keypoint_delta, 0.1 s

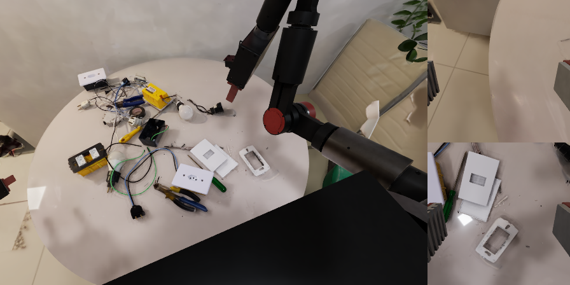R 61 365 430, -24 97 8, 44 4 90, 62. L -602 527 227, -27 65 71, 93 -1 37, 70. Base. Head -22 55. Camera 658, 0 82 57, 100 0 0

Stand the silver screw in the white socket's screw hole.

R500501500487493528513505471 L500500500500500500500500500 B500500500 E500500
